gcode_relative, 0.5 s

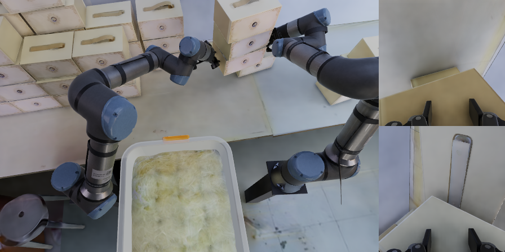R 657 -402 204, 29 64 -71, -77 -28 -57, 49. L 580 -170 199, 48 -45 -75, 87 32 36, 48. Camera -209 -22 1076, 42 0 -91, -4 -100 -2

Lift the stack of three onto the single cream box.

T1 G91 G1 X12.6 Y-27.3 Z-0.5 A0.0 B-0.4 C-0.9 S48.3
T2 G91 G1 X16.5 Y-25.9 Z0.6 A-0.1 B0.4 C-1.2 S48.1
